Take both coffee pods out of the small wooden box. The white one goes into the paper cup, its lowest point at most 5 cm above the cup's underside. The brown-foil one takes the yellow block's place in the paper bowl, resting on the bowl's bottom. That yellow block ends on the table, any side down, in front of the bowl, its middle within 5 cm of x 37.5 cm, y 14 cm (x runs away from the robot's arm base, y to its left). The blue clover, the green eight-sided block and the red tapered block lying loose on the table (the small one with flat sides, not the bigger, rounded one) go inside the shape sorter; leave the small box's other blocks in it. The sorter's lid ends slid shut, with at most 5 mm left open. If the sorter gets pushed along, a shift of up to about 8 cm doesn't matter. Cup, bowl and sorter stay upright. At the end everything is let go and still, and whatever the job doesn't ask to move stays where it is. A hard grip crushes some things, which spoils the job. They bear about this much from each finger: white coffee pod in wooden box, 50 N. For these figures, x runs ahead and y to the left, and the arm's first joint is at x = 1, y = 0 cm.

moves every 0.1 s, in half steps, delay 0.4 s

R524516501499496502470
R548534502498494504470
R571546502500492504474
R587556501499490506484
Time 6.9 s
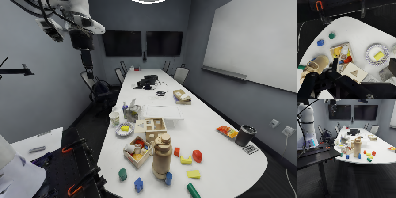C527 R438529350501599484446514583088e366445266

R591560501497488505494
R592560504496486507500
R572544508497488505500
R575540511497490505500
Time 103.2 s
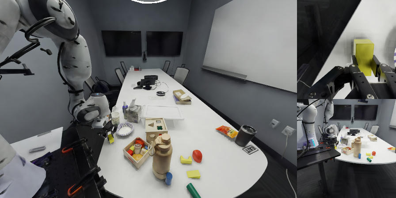C527 R430643369502600499577499563029e416475347

R495504515
R496504512
R498504508
R498504504
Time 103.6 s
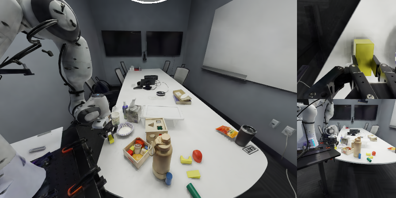C527 R430644370501600499578499563029e417476347

hold
hold
hold
hold
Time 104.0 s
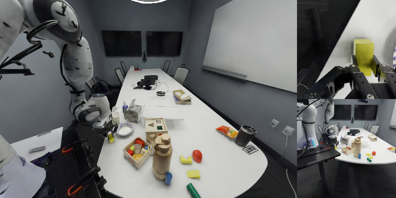C527 R430644371500600500579500562029e418477347

hold
R500498500500498500514
R500496500500498500513
R500496500500498500513
R500496500500498500506
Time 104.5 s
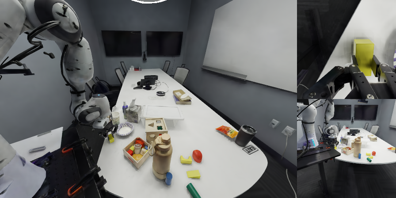C527 R430645371500600500579500562029e418477347

R506466496500504500500
R510434494500508500500
R524416488500520500500
R534406472497530501500
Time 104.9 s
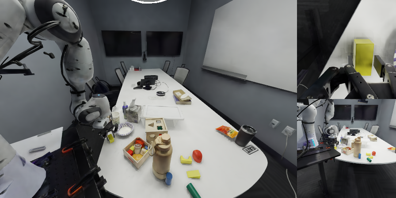C527 R430645371500600500579500562043e418476347

R550412458496538503500
R562424448496540503500
R559440449496536503500
R563454447496534503500
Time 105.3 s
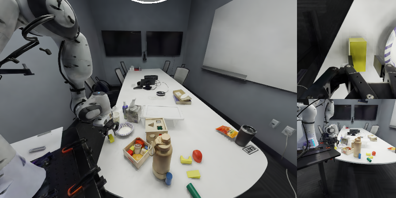C527 R433638373501600502583498556043e417472343

R565462448498530504500
R570466446498530504500
R549474457498522504500
R552474459498524504519
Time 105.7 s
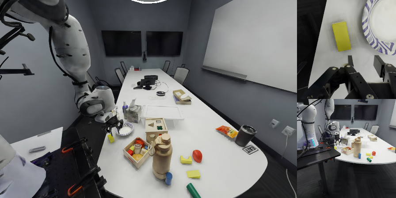C527 R444630368502600501591498540043e418465336

R555474463500526504519
R566474462500532504516
R578472461500534504507
R582472461500536504500
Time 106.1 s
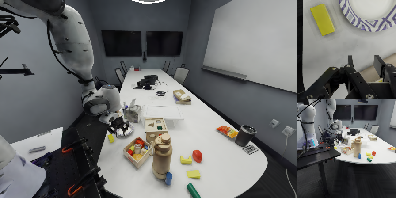C527 R455628361502600500596498529045e422462332

R576474465500534504500
R552480477500526504500
R540482482502524505500
R532484485502522505500
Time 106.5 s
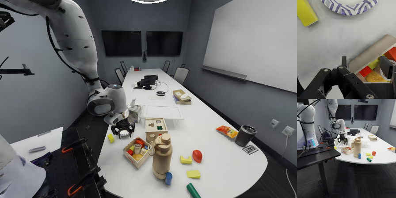C527 R466625355502600500599498514062e424461328

R532484485502520505500
R530486486500518504500
R524486488500516504500
R518488491500512504500
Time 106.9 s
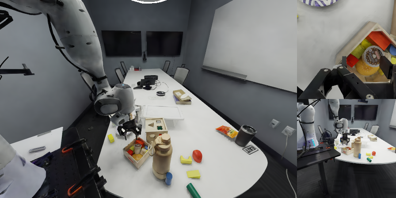C527 R475623351502600500600498502062e427461326

R515490492501512503500
R514490494501510503500
R515490492502510505500
R513492491502510505500
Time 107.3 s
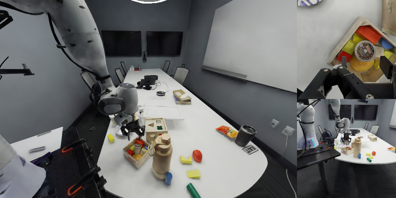C527 R480622349502600499600498495062e428461325

R510492494502508505500
R504494496500506504500
R498494499500506504500
R497494501
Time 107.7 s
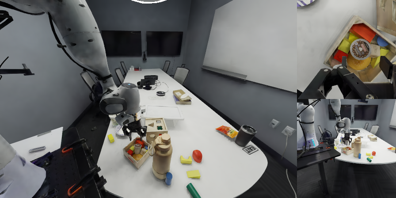C527 R482622348502600499600498491062e428461325

R497496501
R497496501
R497494501
R497496501
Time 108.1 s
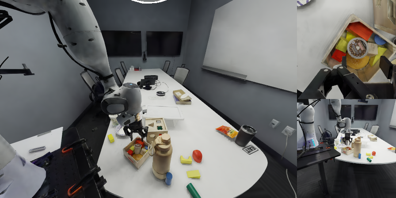C527 R483622348501600500599499490062e428461324

R497496501
R497496501
R498496499
hold
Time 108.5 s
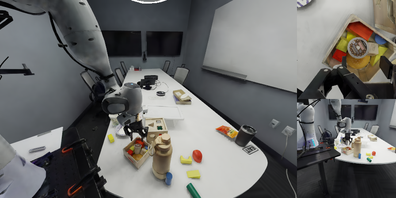C527 R483621348500600499599500488062e428461324

hold
hold
hold
hold
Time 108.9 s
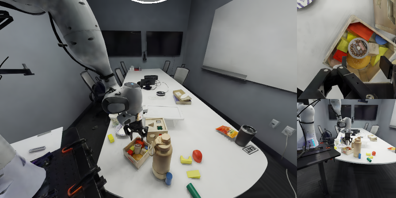C527 R483621348500600499599500488062e428461325

R496522498
R496544498
R498560499
R504570497
R513570500
R519558503
R520550505503498495500
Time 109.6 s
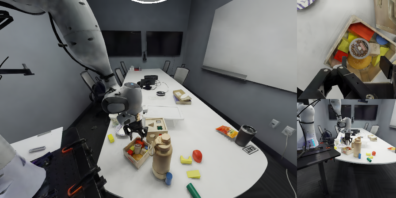C527 R481623348498600500599502487062e429462325

R519544507503498495500
R517542506503498495500
R517542506503498495500
R517542506503496495500
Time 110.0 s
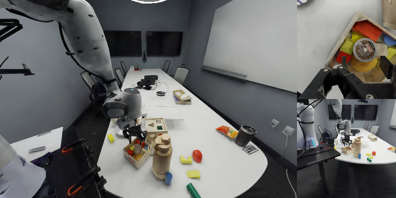C527 R480629347498600499599502487062e433466327

R515542505
R515540505
R515534505
R514528507
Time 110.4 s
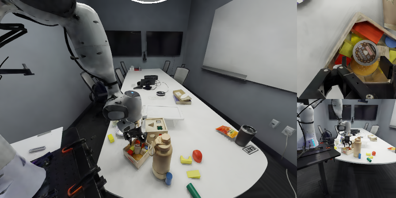C527 R481632347498600500599502486062e435468328

R514524507
R514522507
R512520506
R513520505
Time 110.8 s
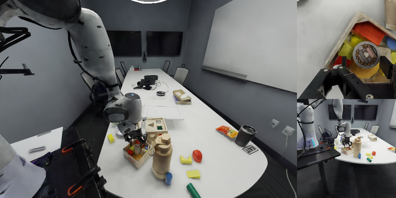C527 R481634347498600500599502487062e437470328

R510520503
R508516502
R504510502
R503502504
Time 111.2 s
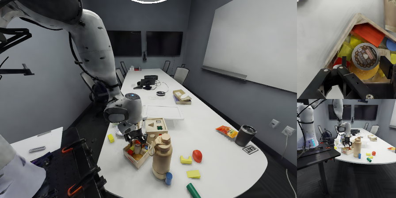C527 R482635348499600500599501488062e438471328

hold
R499494502
R498494499
R496494498
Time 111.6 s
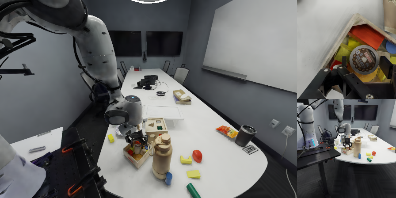C527 R483638348500600500599500488062e439473329

R496494498
R496494498
R496494498
R496494498
R496494498
R496494498499502502460
R496494498499502502460
R496496498499500502460
R495496497497500501460
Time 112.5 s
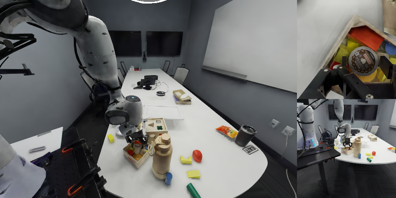C527 R483638348500600501599500488062e439473329

R493498496497500501460
R495498497499500502460
R496456498499502502460
R499414497
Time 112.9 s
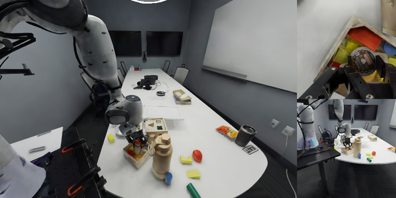C527 R483637348501600501599500488044e439473329

R495376506505494503490
R486352518512488504490
R469370536518476505490
R457398545522466505490
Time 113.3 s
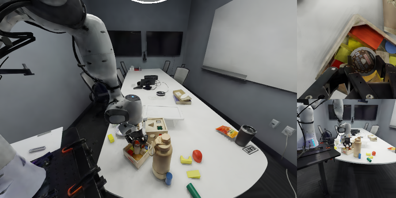C527 R483634347500600499599500488044e436469327

R460438536519468503490
R458476544517474502490
R458502553514476503490
R457516568514478503490
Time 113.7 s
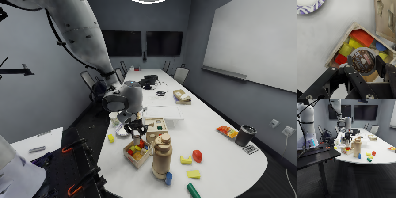C527 R480615353498600507600503497044e427458321

R470518559511482501490
R474526561512482499490
R478534565514482498490
R477542576516480499490
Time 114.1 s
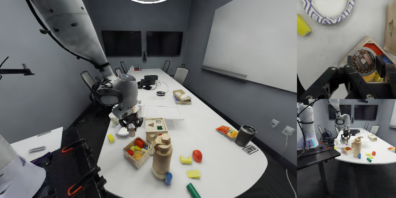C527 R472611361493599515599505510044e424454316

R489540566513484497490
R491544572513484497490
R488548577514484498490
R481552587516482499490
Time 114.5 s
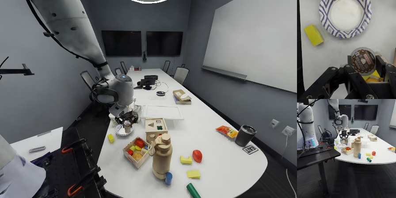C527 R463613369489597520598507520044e425455317

R490546573514486498490
R491558572516484499490
R491568572520482501490
R489576575521482502490
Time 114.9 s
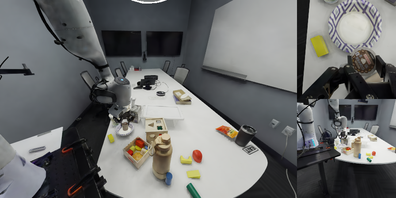C527 R457616378486596524595507530044e430458319

R498570566518486500490
R508572555518488500490
R512570547516490499490
R516564539516492499490
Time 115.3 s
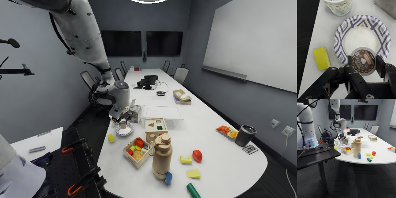C527 R451622386481594529591506541044e437465321

R519558537514494498490
R520552535513494497490
R521544533510496498490
R520538532510496498490
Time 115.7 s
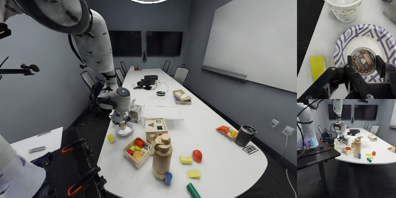C527 R448630390477592532587505549044e446474321

R519534530511498496490
R520532528511498496490
R520532526510498498490
R521528524508500497490
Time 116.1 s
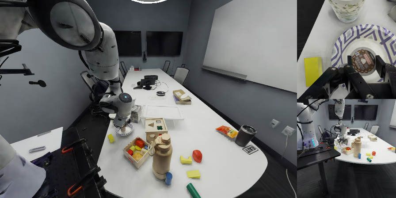C527 R448636391474590534585504553044e451480320

R521522524506502496490
R521516524506502496490
R521514524506504496490
R520512522504504496490
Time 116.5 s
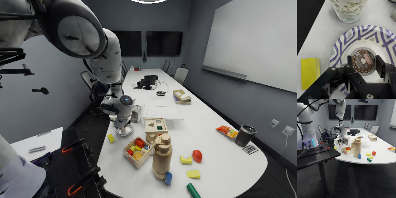C527 R448638392473589536583503555044e454484320

R521512520504504496490
R519512516504504497490
R512510511
R506508505
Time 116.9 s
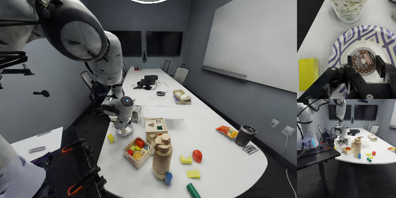C527 R448639393473589536583503556044e455485319

R505506503
R502506501
R502506501
R501506498
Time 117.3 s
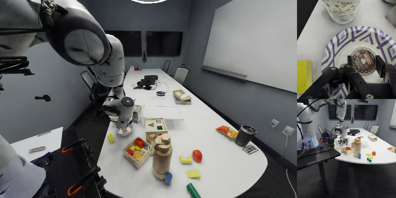C527 R450640395474589538584501554044e456487319

R501506498
R501506498
R501506498
R501506498
R501506498
R501506498
R501506498
R501504498498500499518
R501504498498500499518
R501504498498500499518
R499502497500500500511
R505472487
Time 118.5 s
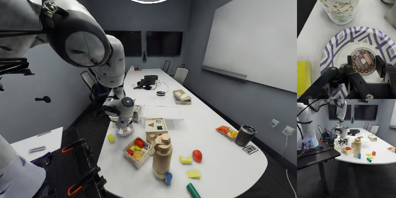C527 R450640395474589538584501554044e457488319

R512442477
R513406475
R506376474
R492354476
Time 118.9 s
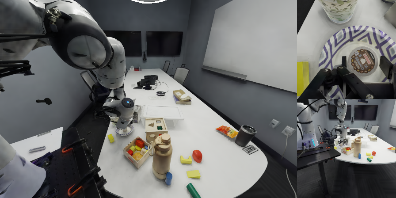C527 R450641395475589539585501553062e457488318

R482344473496498504500
R477378470494500504500
R472416468494500504500
R470452467493502505500
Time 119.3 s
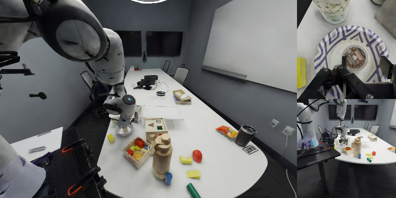C527 R455631396477588540584498554062e453481316

R470474471495502506500
R474482476495502506500
R477482479496504507500
R484480483497502505500
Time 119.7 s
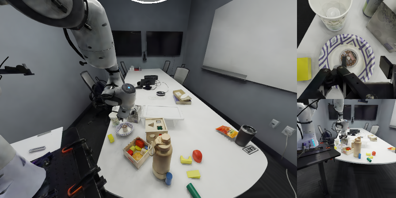C527 R456618395477589540583497555062e446469314

R492480489
R498484495
R502490496
hold
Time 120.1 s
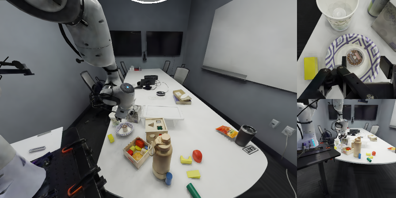C527 R452618393475589539584500555062e444467313

hold
R501506503
R501506503
R501506503
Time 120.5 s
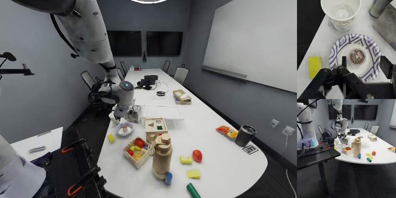C527 R452615392475589538584500555062e442465313

R501506503
R501506503
R501506503
R501506503
R502506505
R502504505
R504502506
R505500507
R506500505
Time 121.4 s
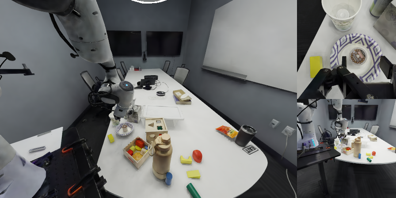C527 R452616391474589538584501554062e442465312

R504500504
hold
hold
hold
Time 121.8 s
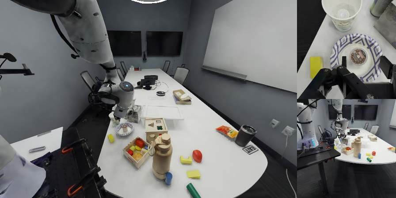C527 R452616392474589538584501554062e443465313

hold
hold
hold
hold
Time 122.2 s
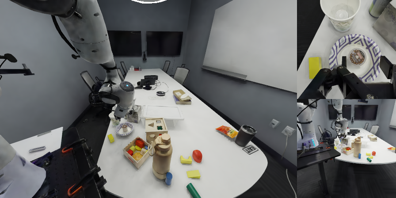C527 R452616392474589538584501554062e443465313

hold
hold
hold
hold
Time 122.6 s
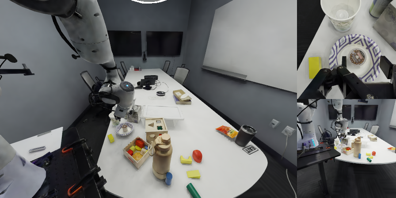C527 R452616392474589538584501555062e443465313

hold
hold
hold
hold
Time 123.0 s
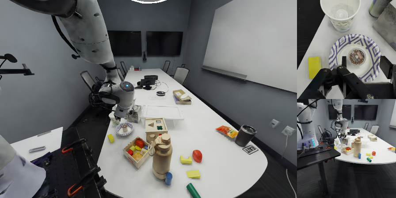C527 R452616392474589538584500555062e443465313

done
